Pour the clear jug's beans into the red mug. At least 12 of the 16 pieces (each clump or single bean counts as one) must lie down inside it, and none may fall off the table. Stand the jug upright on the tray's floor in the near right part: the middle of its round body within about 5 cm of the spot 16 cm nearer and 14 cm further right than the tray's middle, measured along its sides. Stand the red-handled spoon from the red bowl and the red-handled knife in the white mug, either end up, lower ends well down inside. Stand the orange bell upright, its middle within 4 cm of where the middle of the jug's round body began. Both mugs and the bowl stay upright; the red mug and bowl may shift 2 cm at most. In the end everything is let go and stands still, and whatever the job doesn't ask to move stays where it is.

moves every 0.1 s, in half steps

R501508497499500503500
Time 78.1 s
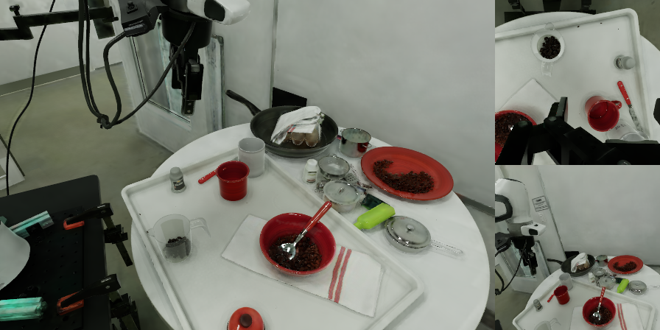C537 R469559377480598509466485593082e380451327

R504516494498500505500
R510544486491500512500
R518566479488500519500
R520562478487500517500
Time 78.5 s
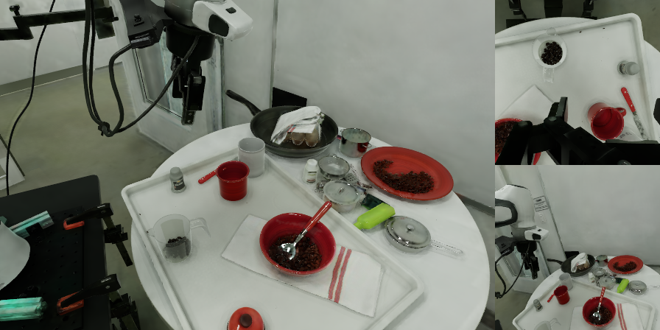C537 R469565375475597506467486593082e385452329

R527570474485500522467
R531574472483500525467
R533582467482500527470
R529564473485500522479
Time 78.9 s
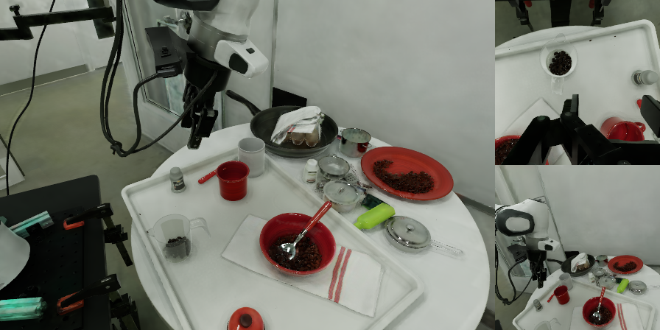C537 R472576372465594499468489594057e398454335

R528566471483502525488
R528568471484502527500
R529574469483502529500
R528562471485502524500
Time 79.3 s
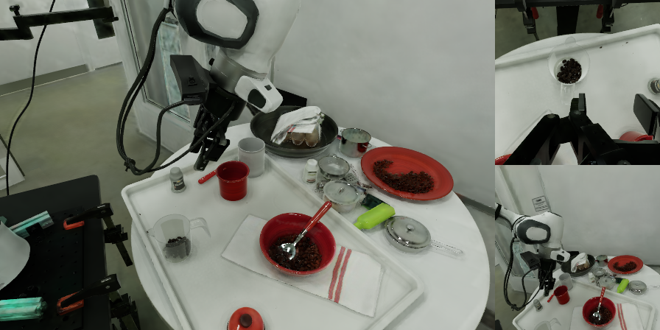C537 R474587369455589494470492595049e412459341

R528568471483502525500
R528570471482502527500
R528570471482502527500
R527562476485502524500
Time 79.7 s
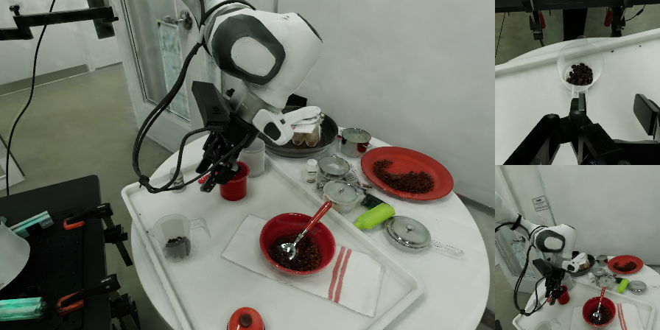C537 R477599365445582488472495596049e425467346

R526554476486502522500
R524544479488502519500
R521534482487502517500
R519526483488502515500
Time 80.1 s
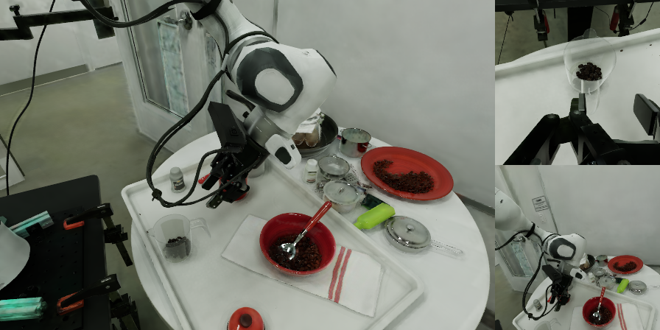C537 R479607363438577485473496596049e434476349

R516518486489502512500
R514514487491504510500
R512508487492504507500
R510506486492504507500
